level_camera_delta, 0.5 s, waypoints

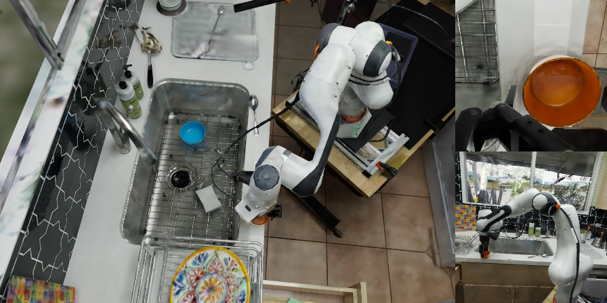R 111 1228 376, 2 100 -1, 100 -2 -9, 87. Camera 1492, 0 89 46, 100 0 0

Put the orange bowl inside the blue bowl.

R500501505501500502447
